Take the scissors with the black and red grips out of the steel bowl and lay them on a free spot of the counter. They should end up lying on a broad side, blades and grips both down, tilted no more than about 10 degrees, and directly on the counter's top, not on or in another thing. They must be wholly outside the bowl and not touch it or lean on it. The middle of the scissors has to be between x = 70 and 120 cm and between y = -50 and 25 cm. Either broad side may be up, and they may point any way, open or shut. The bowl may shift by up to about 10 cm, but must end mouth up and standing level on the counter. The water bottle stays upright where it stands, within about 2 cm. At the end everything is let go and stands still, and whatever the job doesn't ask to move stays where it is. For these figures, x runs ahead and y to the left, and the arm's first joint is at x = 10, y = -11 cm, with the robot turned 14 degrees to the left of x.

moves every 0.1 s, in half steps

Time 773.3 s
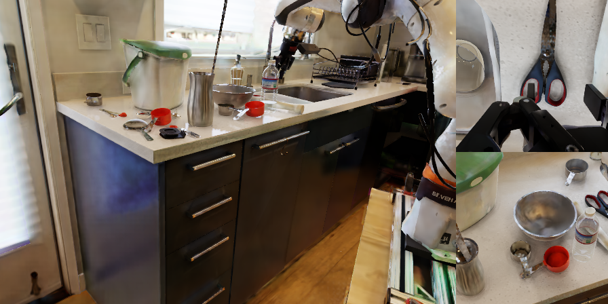C521 R556544590478595520437502423054e598476460

hold
hold
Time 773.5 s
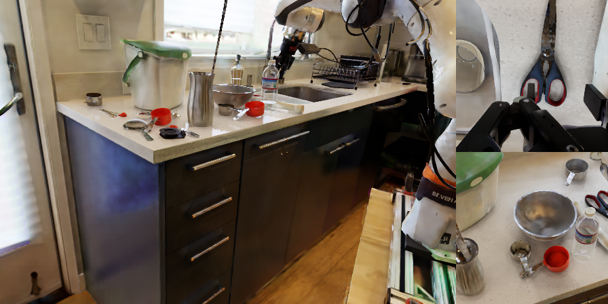C521 R556544590478595520437502423054e598476460

hold
hold
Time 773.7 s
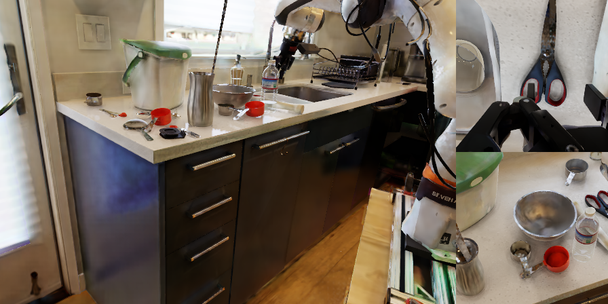C521 R556544590478595520437502423054e598476460

hold
hold
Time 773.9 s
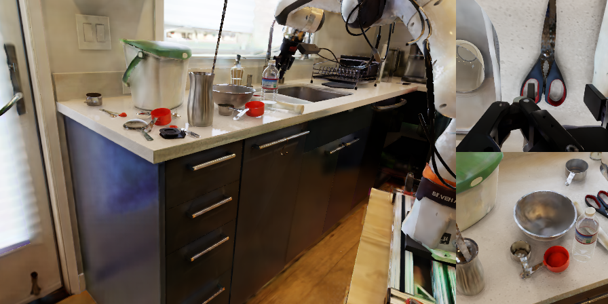C521 R556544590478595520437502423054e598476460

hold
hold
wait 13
done
